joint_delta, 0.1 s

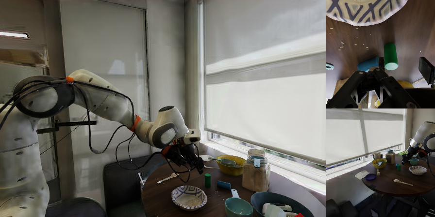R joints 1 -1 4 -128 -3 155 6, 634 50 100, 48 2 -88, -4 100 1, 55. Camera 170 -537 454, 44 89 -8, 90 -44 -2

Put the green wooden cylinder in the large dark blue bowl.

R497601494581487514500501
